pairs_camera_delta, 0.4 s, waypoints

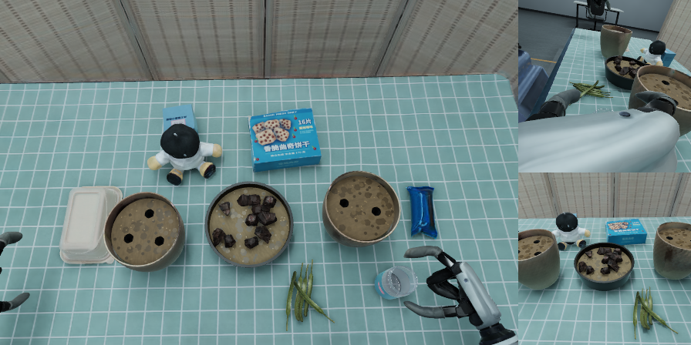R 273 199 683, -95 0 30, 7 -97 22, 75, tips -1 89 136, -8 155 145, -13 84 77, -31 89 70, -47 89 61. L -434 173 677, 36 -12 93, -7 -99 -11, 96, tips -1 70 144, 10 156 152, 17 85 87, 30 82 75, 47 84 65. Camera 861, -1 -39 -92

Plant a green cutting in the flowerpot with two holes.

R: position x=-37 y=-3 z=-4 rotation rx=+11.7 ry=+4.3 rz=-22.0 grip=-57 thumb thumb_x=+2 thumb_y=+16 thumb_z=-17 index index_x=-1 index_y=-29 index_z=-3 | L: grip=+1
